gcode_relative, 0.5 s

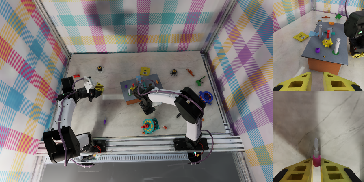R 220 -49 13, 1 0 -100, -87 -49 -1, 8. L 288 216 212, 45 -84 -31, -88 -47 0, 14. Camera -162 21 959, 49 -1 -87, -2 -100 -1

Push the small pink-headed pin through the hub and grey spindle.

T1 G91 G1 X-0.2 Y0.2 Z0.4 A-0.1 B-0.1 C0.0 S17.6
T2 G91 G1 X0.0 Y0.0 Z0.0 A0.0 B0.0 C0.0 S12.9
